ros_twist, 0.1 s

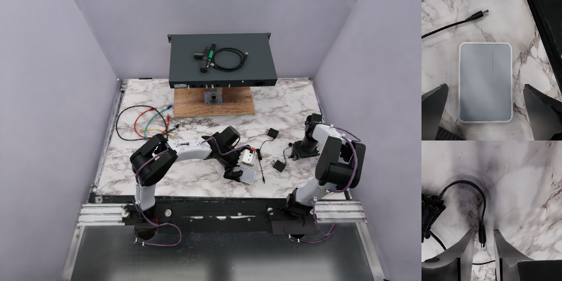R 252 -374 19, 2 -18 -98, -100 -8 0, 22. L 170 -103 57, -31 -75 -59, -93 36 4, 89. Camera -171 38 933, 49 -1 -87, -1 -100 0

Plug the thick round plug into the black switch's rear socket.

right_twist: {linear: {x: -0.003, y: 0.000, z: 0.003}, angular: {x: 0.00, y: 0.00, z: 0.00}}
right_gripper: {position: 0.000}
left_twist: {linear: {x: 0.006, y: 0.004, z: 0.000}, angular: {x: -0.34, y: -0.98, z: -0.72}}
left_gripper: {position: 0.090}
